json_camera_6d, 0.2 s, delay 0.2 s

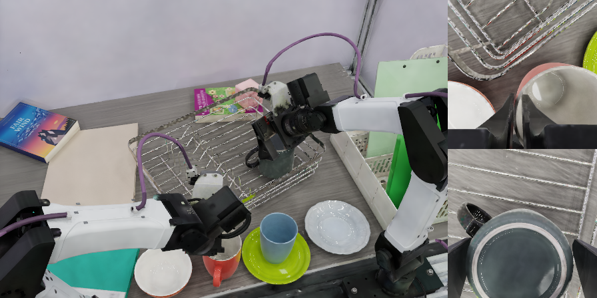R 126 -13 1111, -50 13 85, 71 -50 50, 93. L -42 190 922, 2 5 100, 100 4 -2, 6. Camera 890, 0 -69 -72
{"right": {"position": [0.126, -0.013, 1.111], "rotation": [-0.492, -0.856, -0.156, 0.710, -0.499, 0.497], "gripper": 0.093}, "left": {"position": [-0.042, 0.190, 0.922], "rotation": [0.036, -0.998, 0.047, 0.999, 0.035, -0.021], "gripper": 0.006}}

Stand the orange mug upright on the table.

{"right": {"position": [0.127, -0.004, 1.116], "rotation": [-0.506, -0.853, -0.128, 0.717, -0.498, 0.488], "gripper": 0.093}, "left": {"position": [-0.042, 0.190, 0.922], "rotation": [0.036, -0.998, 0.047, 0.999, 0.036, -0.021], "gripper": 0.000}}
